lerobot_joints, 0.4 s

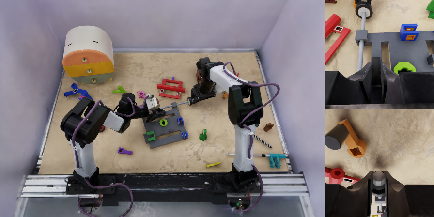R joints 15 125 96 -57 -1 89, 407 -158 32, 5 4 -100, -96 -27 -6, 18. L joints -28 111 38 52 43 19, 326 11 55, 28 -93 -26, -96 -27 -7, 14. Camera -162 13 966, 49 -1 -87, -1 -100 0
{"right_j1.pos": 14.9, "right_j2.pos": 124.7, "right_j3.pos": 95.8, "right_j4.pos": -57.1, "right_j5.pos": -1.1, "right_j6.pos": 88.9, "right_grip.pos": 20, "left_j1.pos": -27.6, "left_j2.pos": 110.5, "left_j3.pos": 38.0, "left_j4.pos": 52.1, "left_j5.pos": 43.5, "left_j6.pos": 19.0, "left_grip.pos": 16}

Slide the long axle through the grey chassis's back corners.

{"right_j1.pos": 16.6, "right_j2.pos": 124.2, "right_j3.pos": 95.5, "right_j4.pos": -56.8, "right_j5.pos": -0.5, "right_j6.pos": 90.4, "right_grip.pos": 0, "left_j1.pos": -27.6, "left_j2.pos": 110.5, "left_j3.pos": 37.9, "left_j4.pos": 52.1, "left_j5.pos": 43.5, "left_j6.pos": 19.0, "left_grip.pos": 0}
